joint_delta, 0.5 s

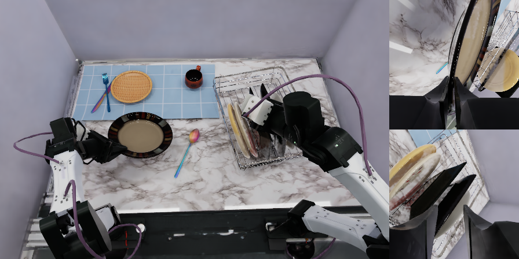R joints 37 56 69 -43 10 -46, 266 -173 312, 78 38 -50, 62 -40 67, 35. L joints 23 63 42 -43 39 -38, 240 279 139, 56 -42 -71, 57 -43 70, 7. Camera -166 43 953, 50 -1 -86, -1 -100 1

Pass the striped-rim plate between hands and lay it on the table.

R359515529360364566496 L616500386602587561493
